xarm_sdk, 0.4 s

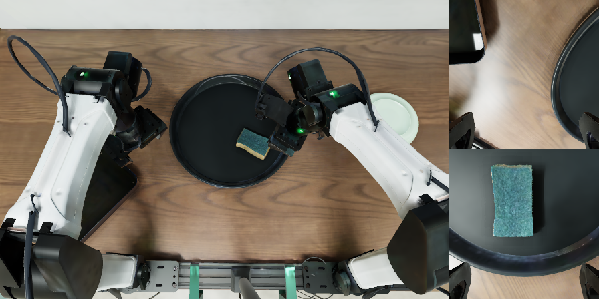R 338 -96 123, 16 26 -95, 88 -47 2, 76. L 281 225 178, -2 -1 -100, 71 -70 -1, 76. Camera 64 36 787, 33 1 -94, 1 -100 0
right.set_servo_cartesian([337.9, -95.8, 123.3, 178.5, -17.9, 62.5])
right.set_gripper_position(675)
left.set_servo_cartesian([280.9, 225.4, 177.6, -179.5, 1.2, 45.4])
left.set_gripper_position(673)

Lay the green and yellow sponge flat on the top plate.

right.set_servo_cartesian([337.1, -73.7, 119.2, 180.6, -19.2, 61.3])
right.set_gripper_position(683)
left.set_servo_cartesian([281.0, 225.5, 177.6, -179.5, 1.1, 45.3])
left.set_gripper_position(677)
